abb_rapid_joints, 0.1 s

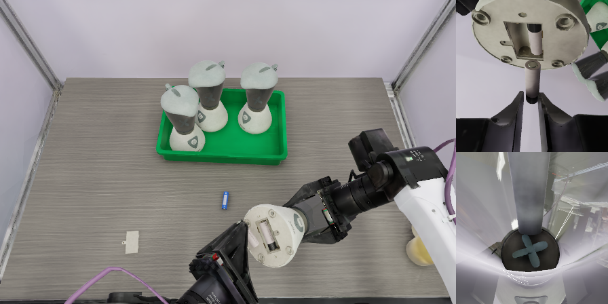R joints 11 80 76 -84 -45 73, 190 -124 249, -10 70 -71, -89 -38 -26, 60. L joints -89 67 63 -22 -44 100, 146 -16 327, 69 -64 -33, 12 55 -82, 13. Camera -3 7 850, 50 -1 -86, -1 -100 1
T_ROB_R: MoveAbsJ [10.5,79.6,76.3,-83.9,-44.8,72.6], vmax, fine, tool0;
T_ROB_R: g_MoveTo 60.4;
T_ROB_L: MoveAbsJ [-89.1,67.0,62.6,-22.4,-43.5,100.3], vmax, fine, tool0;
T_ROB_L: g_MoveTo 13.4;

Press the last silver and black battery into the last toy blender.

T_ROB_R: g_MoveTo 20.2;
T_ROB_L: MoveAbsJ [-89.4,67.9,60.2,-14.3,-45.4,102.9], vmax, fine, tool0;
T_ROB_L: g_MoveTo 0.0;
